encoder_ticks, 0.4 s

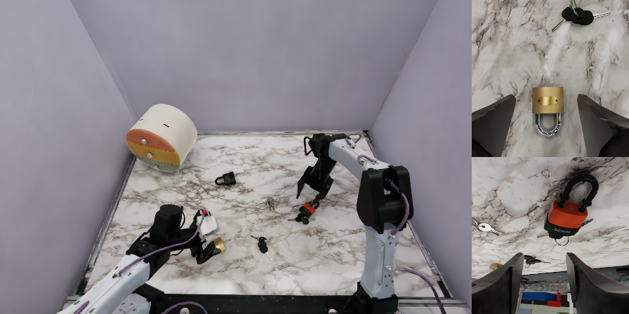R joints 9 122 100 -73 -10 43, 351 -193 70, -12 17 -98, -56 -82 -7, 51. L joints -21 51 19 -8 40 30, 193 134 82, 33 -81 -49, -93 -37 -3, 74. Camera -106 35 824, 66 3 -75, 1 -100 -3
2148,3439,3188,1223,1929,2533,51,1808,2626,2268,1962,2502,2386,74

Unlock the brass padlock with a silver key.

2249,3501,3321,1185,1950,2383,39,1809,2643,2246,2008,2499,2385,74
